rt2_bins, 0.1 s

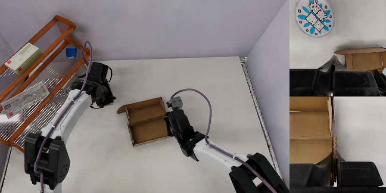R 383 -122 34, 74 16 -65, 22 -98 0, 8. L 473 132 83, 40 -14 -90, 26 -93 26, 0. Camera 58 13 918, 46 -3 -89, -4 -100 1

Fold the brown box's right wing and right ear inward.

0 128 128 128 128 128 128 244 128 129 123 125 127 128 255
